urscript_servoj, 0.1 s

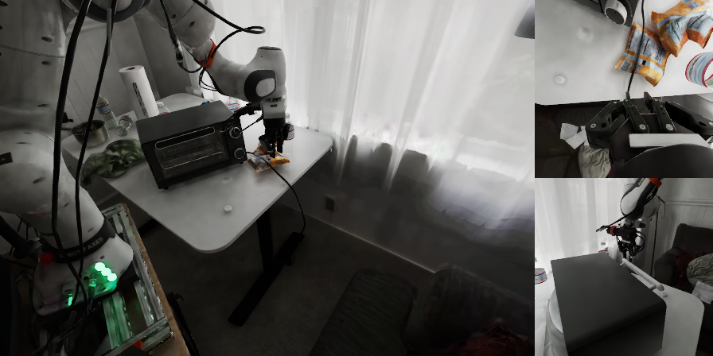R joints 1 26 5 -115 -5 142 89, 602 63 115, 0 0 -100, 98 21 0, 36. Camera 145 -581 632, 42 66 -63, 81 -58 -6
servoj([0.0245, 0.4566, 0.0807, -2.0105, -0.0956, 2.4757, 1.5475])
rq_move(151)

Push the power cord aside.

servoj([0.0242, 0.4874, 0.0772, -2.0156, -0.0997, 2.5111, 1.5476])
rq_move(150)
